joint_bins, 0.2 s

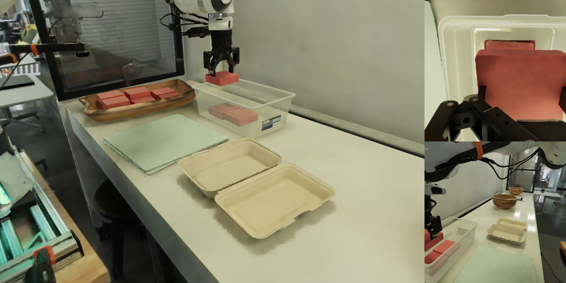R joints -20 55 40 -71 -36 113 118, 741 81 142, -2 0 -100, 99 -10 -2, 78. Camera 25 -689 409, 58 68 -45, 75 -66 -5

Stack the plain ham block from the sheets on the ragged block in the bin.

129 134 125 127 125 135 129 111
